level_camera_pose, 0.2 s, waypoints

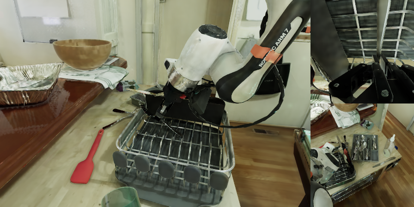R 24 346 588, -34 89 30, -40 15 -90, 8. Camera 454, 1 45 89, 100 -3 0
R506586397466589530460515410008

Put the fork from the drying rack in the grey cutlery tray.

R507571396466590529459514410000
